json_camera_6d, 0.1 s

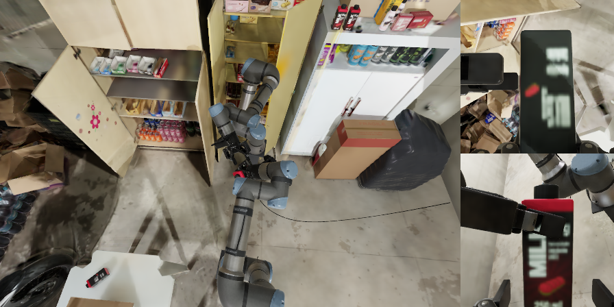R 63 47 1189, 44 88 20, -76 24 60, 81. L 48 102 1152, -61 13 78, 44 88 20, 43. Camera 1725, 0 -49 -87
{"right": {"position": [0.063, 0.047, 1.189], "rotation": [-0.480, 0.418, -0.771, -0.760, 0.240, 0.604], "gripper": 0.081}, "left": {"position": [0.048, 0.102, 1.152], "rotation": [0.656, -0.465, 0.594, 0.438, 0.876, 0.202], "gripper": 0.043}}

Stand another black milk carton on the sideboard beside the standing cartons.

{"right": {"position": [0.075, 0.072, 1.195], "rotation": [-0.480, 0.417, -0.772, -0.761, 0.240, 0.603], "gripper": 0.080}, "left": {"position": [0.048, 0.102, 1.152], "rotation": [0.656, -0.465, 0.595, 0.438, 0.876, 0.202], "gripper": 0.004}}
